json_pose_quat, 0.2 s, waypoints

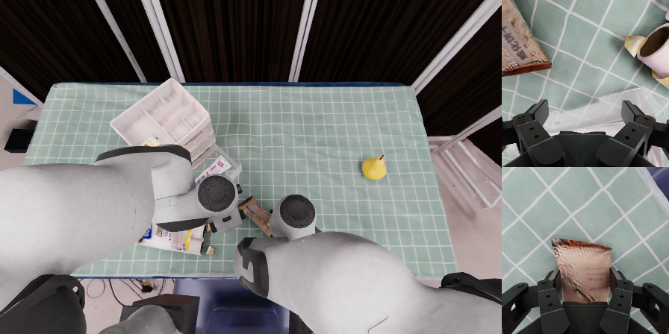R 296 -95 24, 0 -1 -100, -81 59 -1, 54. L 379 102 61, 21 12 -97, -49 87 0, 85. Camera 178 -7 869, 36 2 -93, 8 -100 1
{"right": {"position": [0.296, -0.095, 0.024], "rotation": [0.000, 0.453, -0.892, 0.003], "gripper": 0.054}, "left": {"position": [0.379, 0.102, 0.061], "rotation": [0.117, -0.249, 0.961, 0.031], "gripper": 0.085}}

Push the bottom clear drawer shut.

{"right": {"position": [0.296, -0.094, 0.024]}, "left": {"position": [0.418, 0.135, 0.048], "rotation": [0.168, -0.251, 0.952, 0.048]}}
